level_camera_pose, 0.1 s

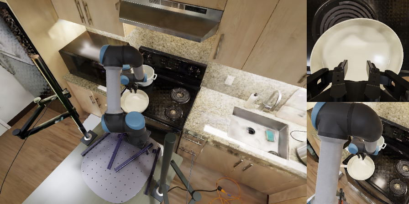R -198 1241 1081, 15 98 -12, 93 -18 -32, 38. Camera 1446, 0 79 61, 100 0 0
R451810520515598488593482468038

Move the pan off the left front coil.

R424816523528596491587471461038
